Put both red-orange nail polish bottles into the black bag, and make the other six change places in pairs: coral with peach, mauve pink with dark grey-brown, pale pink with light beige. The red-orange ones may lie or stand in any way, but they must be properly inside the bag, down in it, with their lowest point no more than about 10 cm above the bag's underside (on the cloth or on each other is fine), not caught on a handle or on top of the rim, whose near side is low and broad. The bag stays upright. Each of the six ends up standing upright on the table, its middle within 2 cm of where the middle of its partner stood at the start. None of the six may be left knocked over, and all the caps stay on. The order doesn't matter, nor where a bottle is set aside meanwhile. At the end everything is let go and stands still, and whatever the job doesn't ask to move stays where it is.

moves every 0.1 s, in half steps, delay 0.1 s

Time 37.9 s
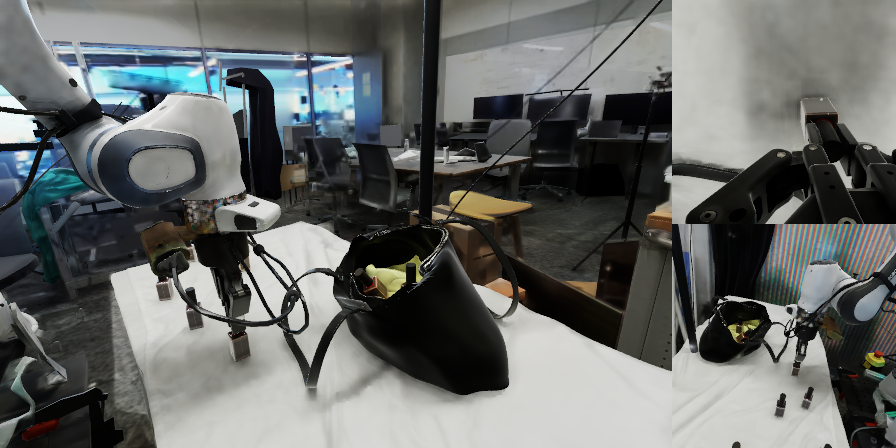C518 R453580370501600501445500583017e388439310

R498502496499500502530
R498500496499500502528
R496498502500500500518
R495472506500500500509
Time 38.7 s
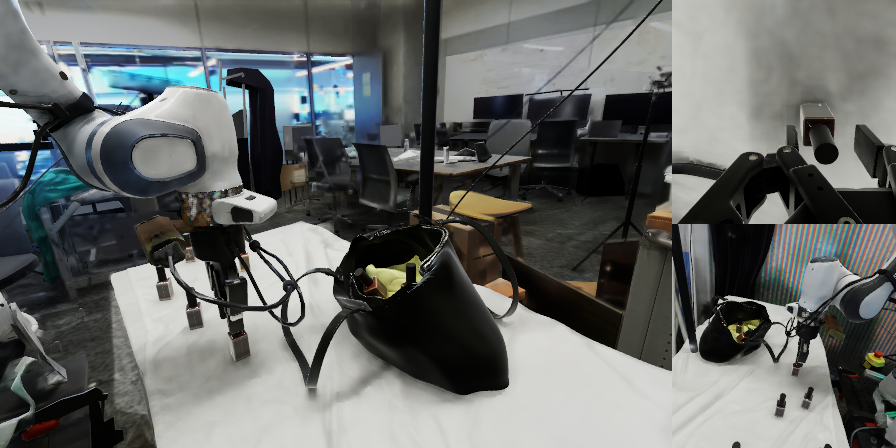C518 R452577370500600497443502582047e388439307

R489436588506504499500
R487448593
R482460600
R485468602
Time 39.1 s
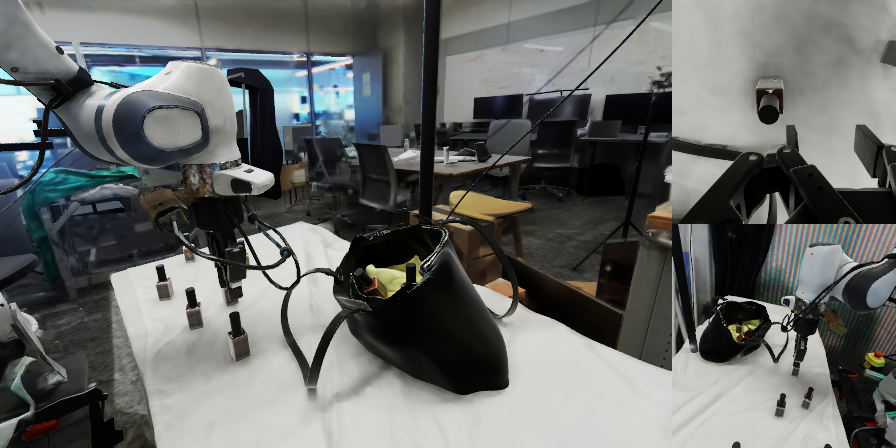C518 R449570382499600501443499582047e388439305

R489472600497504495500
R493476599495504493500e448500613
R497478597494502495500
R499480595494502495500
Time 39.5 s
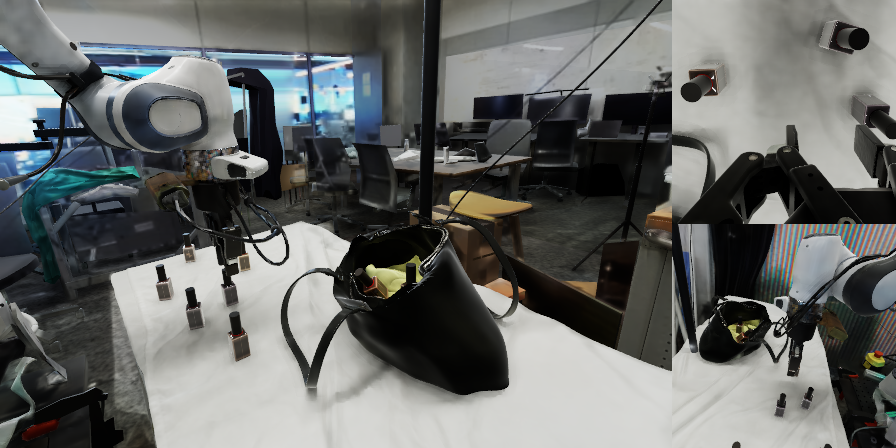C518 R444566397498600503444497583047e384439316

R501482595494500495500
R500482597494500495500e414532631
R498480600494500495500e417538624
R501480602495500493500
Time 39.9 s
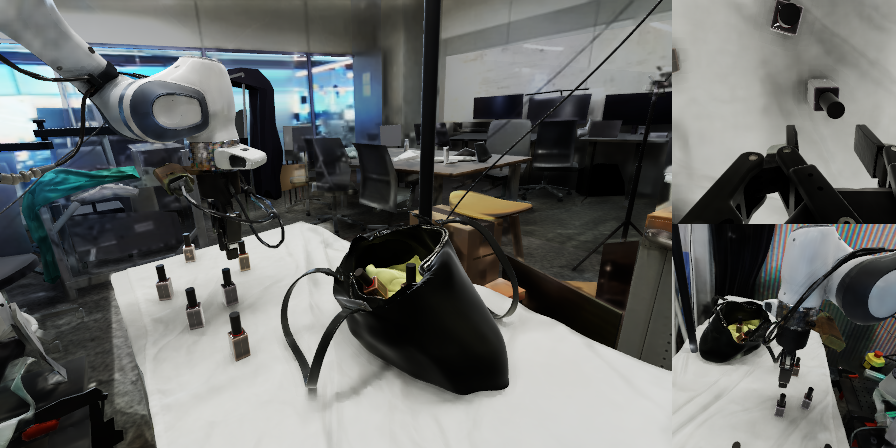C518 R441565409497600502445497583047e376440329

R504478602494500492500
R500480599495500493500
R499484598
R500488599
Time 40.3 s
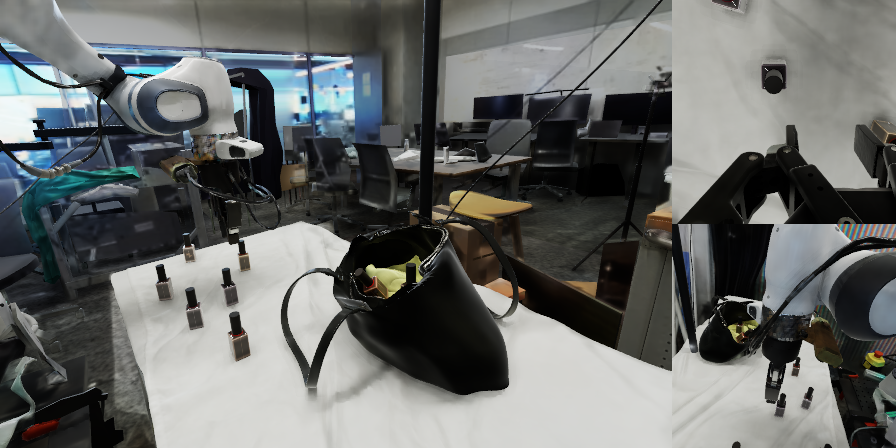C518 R437563426500600501444499583047e366446344

R502490598
R509490573
R512496567e493544559
R511498561e495542553
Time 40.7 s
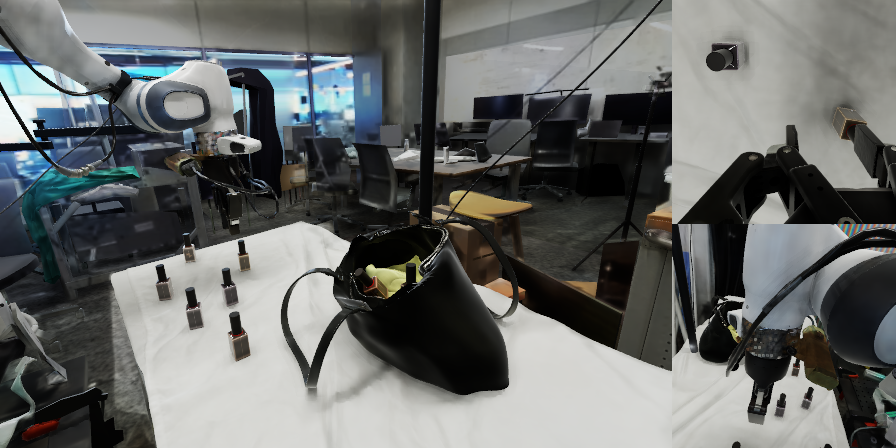C518 R434563438501600500443500582047e362451353

R508500562
R510498550
R514504540
R516506531
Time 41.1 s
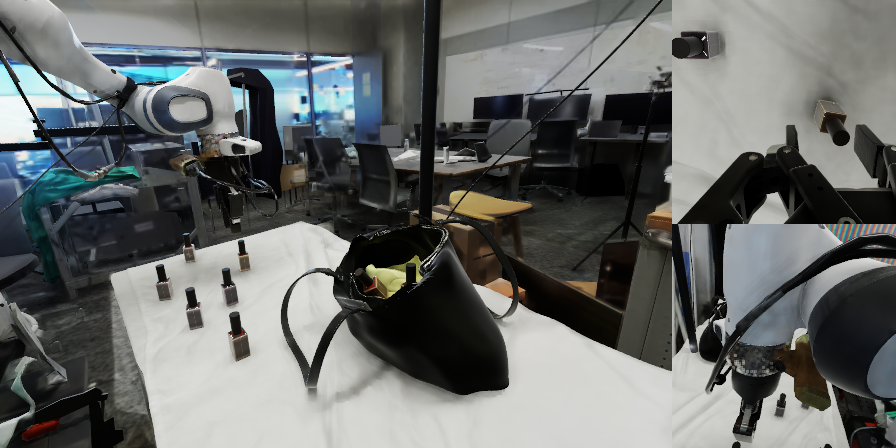C518 R432565445501600500443501582047e360456359

R515506528
R515504526
R515500526
R514498524
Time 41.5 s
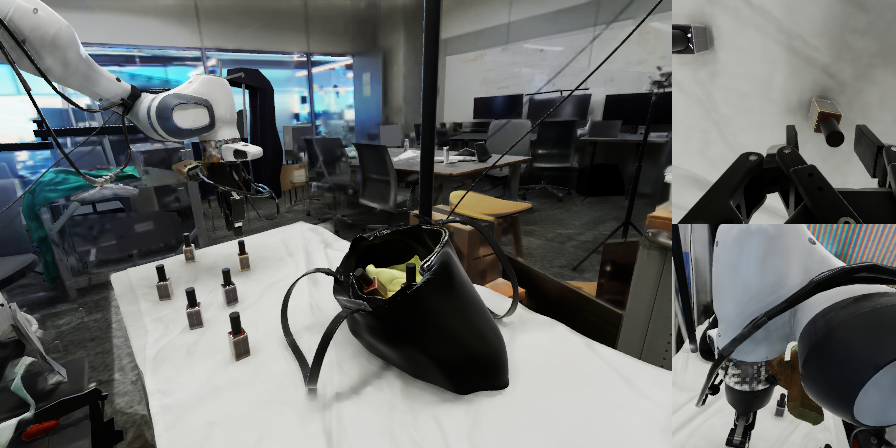C518 R432568448502600499443502582047e360459362

R514498524
R514498524
R513494522
R514488517
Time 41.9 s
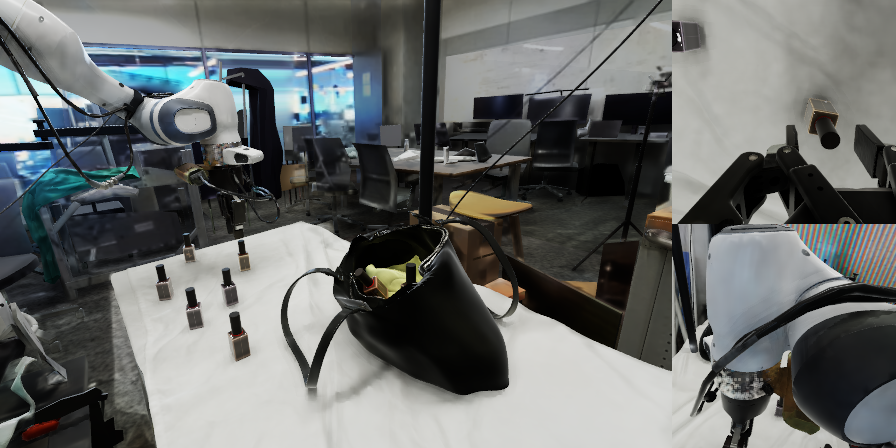C518 R432570449502600499443502582047e360461364

R514484514
R514482514503504503500
R514482514503504503500
R513482513503504503500
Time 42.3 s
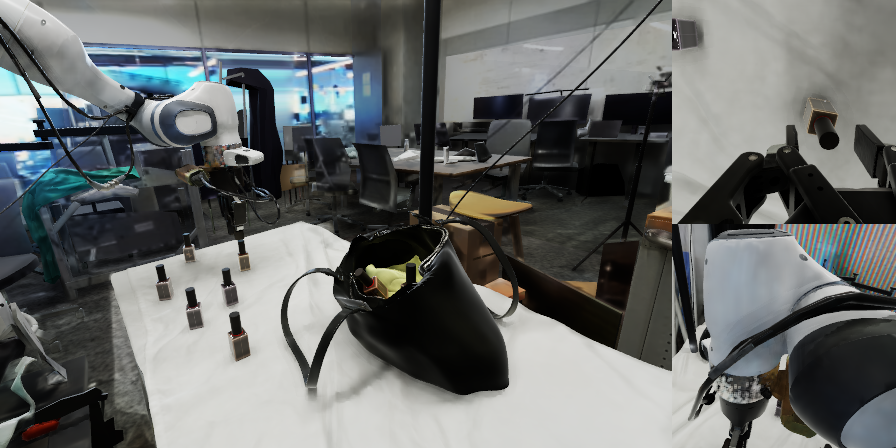C518 R432571450502600499443502582047e360462365

R512484510503504503500
R508488506
R500492503
R494496501
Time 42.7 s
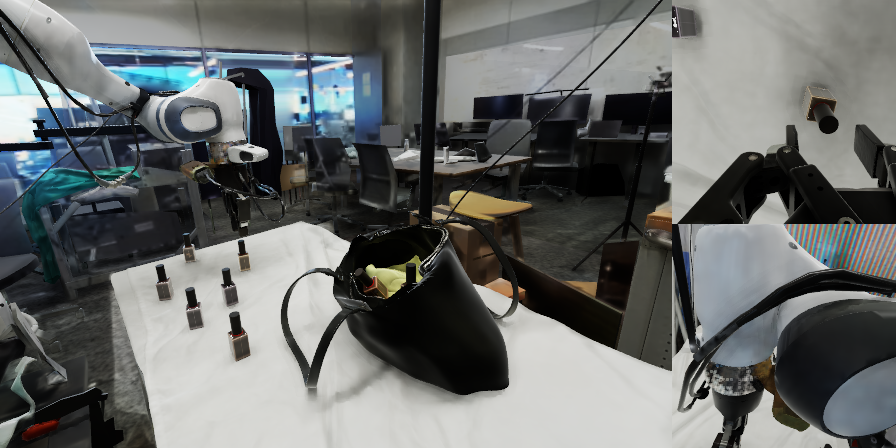C518 R434569451501600500444501583047e361462365

R493498499
R494498498
R495498496
R498496496
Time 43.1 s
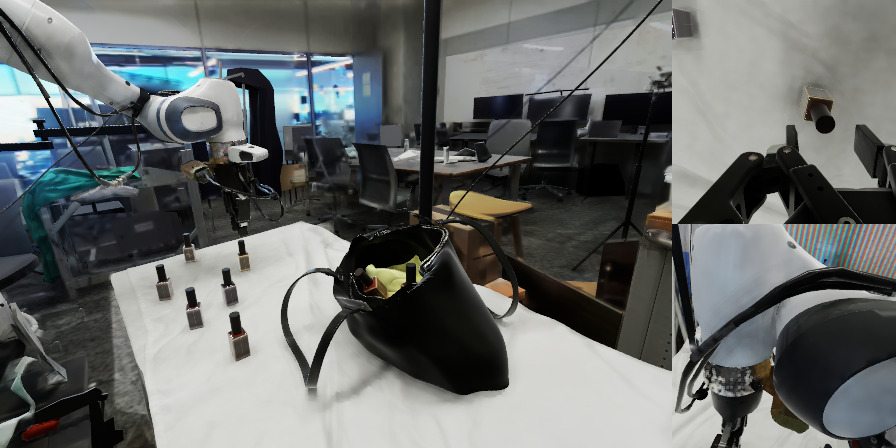C518 R434569452501600500444501583047e362462365

R498496496
R498498496
R499500494
R498502493
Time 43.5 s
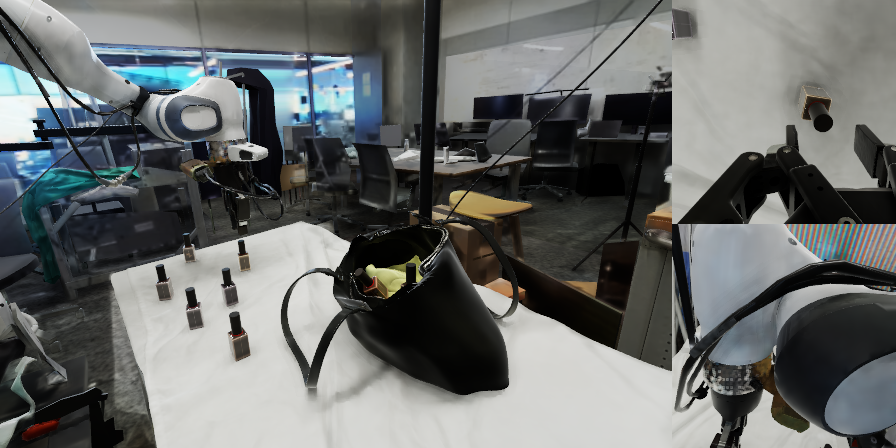C518 R434568452501600500445500583047e362462365

R499502494
R499502494
hold
hold
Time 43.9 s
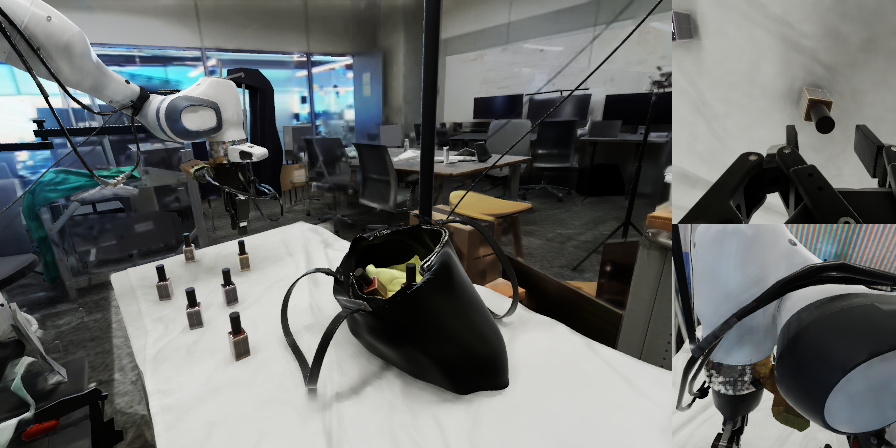C518 R434569452500600500445500583047e362462365

hold
hold
hold
hold
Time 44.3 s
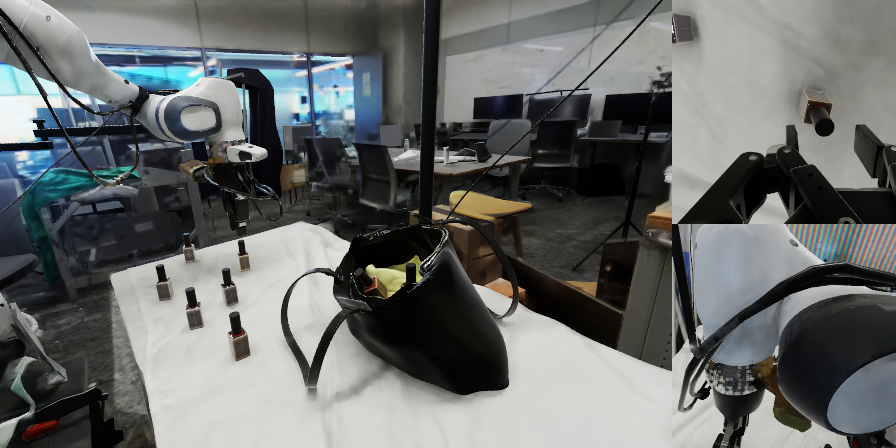C518 R433569451500600500444500583047e362461365

hold
R501522506
R499544510
R498564512
R503578515
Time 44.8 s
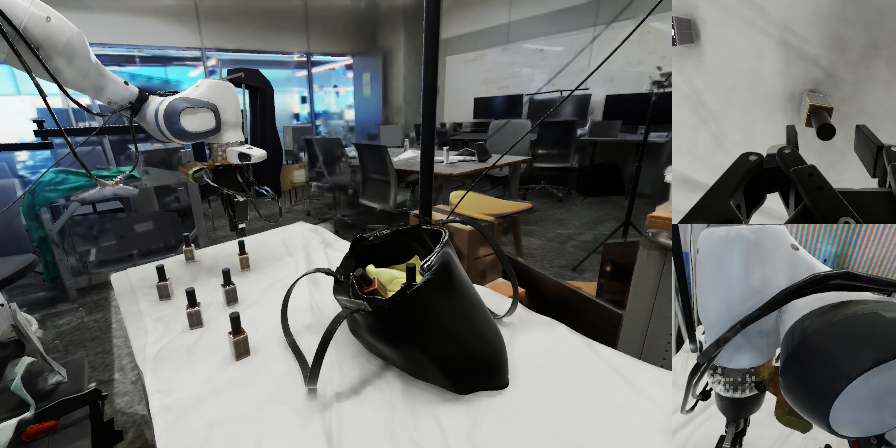C518 R432570451500600499444501583047e362462365

R508574515
R513564516
R516544516
R514528517
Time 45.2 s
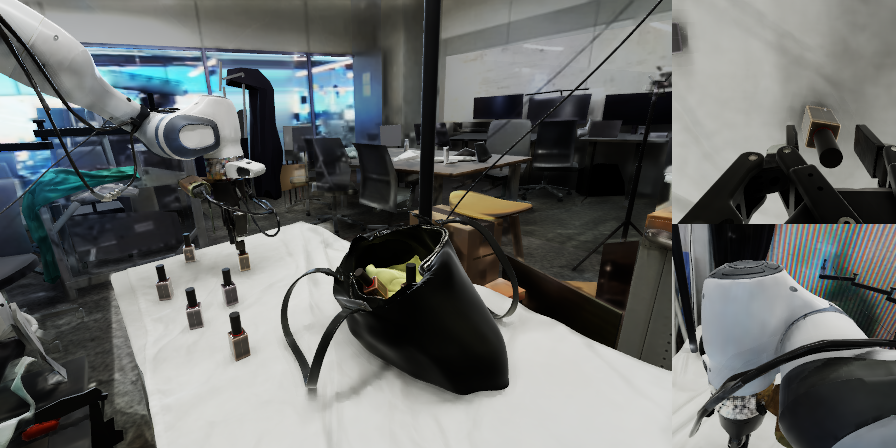C518 R431578451501600498444502583047e361464367

R512516517504500501490
R512512517504500501490
R510512516504500501487
R510510513502498501494
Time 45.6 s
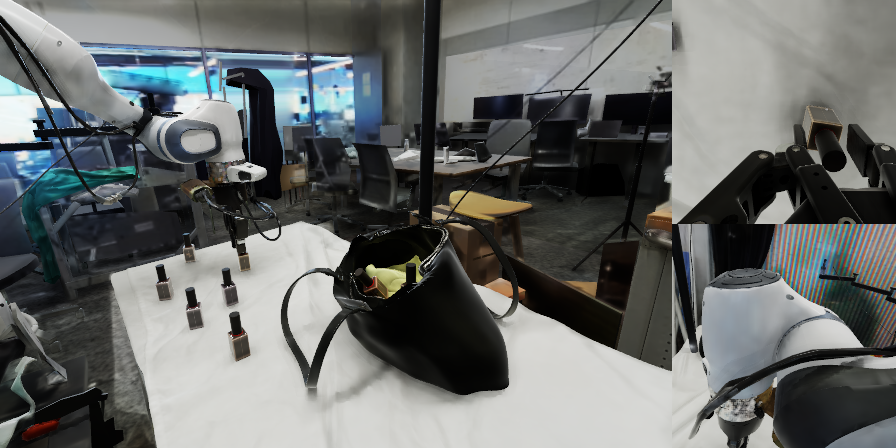C518 R432580451501600499445501584036e361466368

R507508511500498500466
R503504505500498500470
R499500502500500500474
R496498499500500500483
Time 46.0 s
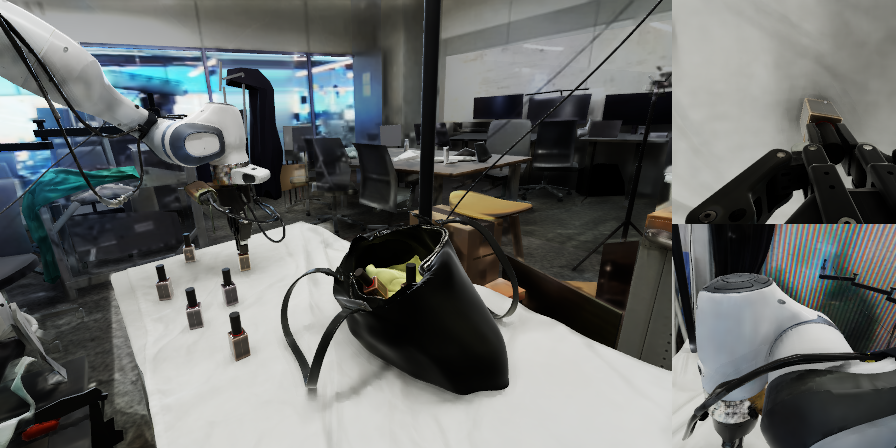C518 R434581453501600500444500583017e362467370

R497486497499500502484
R497476497499500502484
R499462492
R503450484
R513438459e492464470
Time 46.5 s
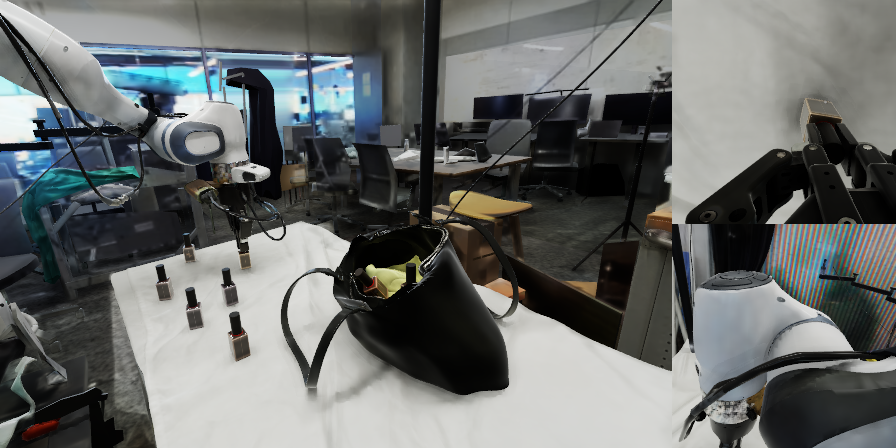C518 R434580454501600501444500583017e362467370

R521428437e492450457
R520432426
R513446422
R503462424
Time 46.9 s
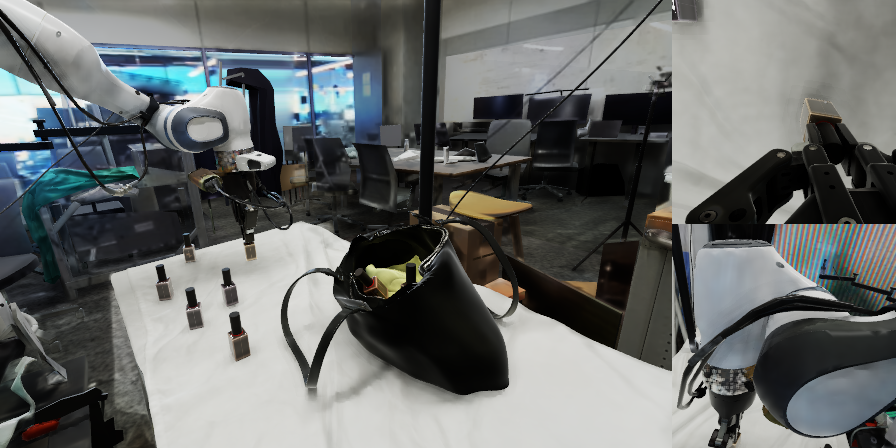C518 R439573450502600501445500583017e362465368

R497472432
R493478440
R491480448
R491482451
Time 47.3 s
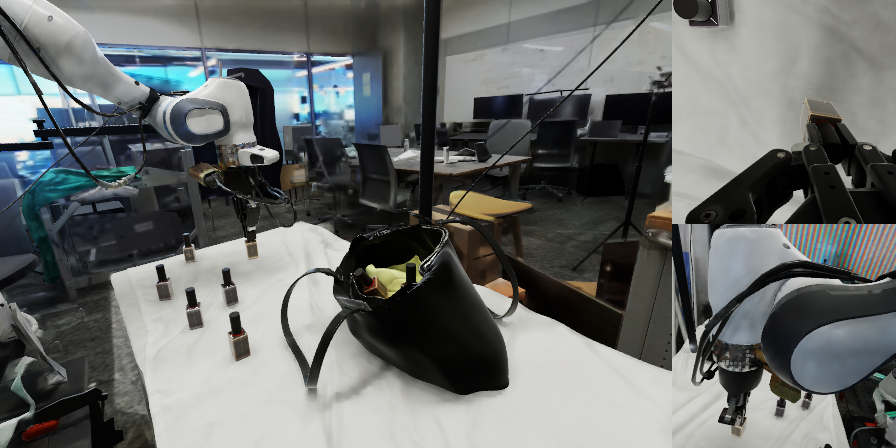C518 R442570445501600501445500583017e363461364

R492482454
R492482454
R493482455
R491484461
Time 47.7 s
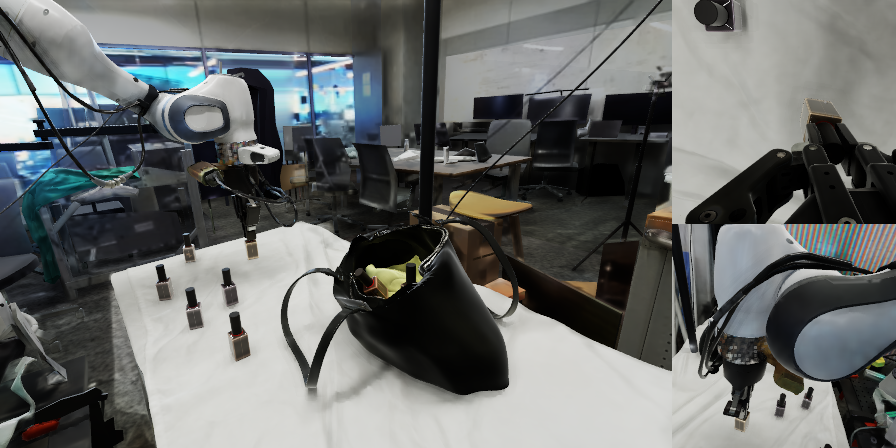C518 R443568442501600501445500583017e363459363

R490486465
R489490470
R487492471
R488492477
